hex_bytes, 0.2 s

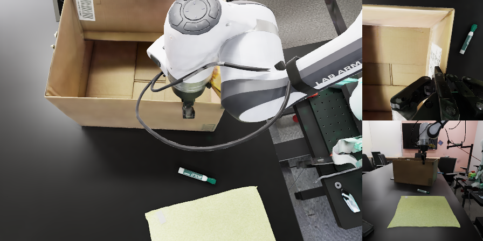R 16 630 236, -1 100 1, 3 1 -100, 5. Camera 876, 0 96 29, 100 0 0

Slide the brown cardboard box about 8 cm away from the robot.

7FE800807800800800FF1
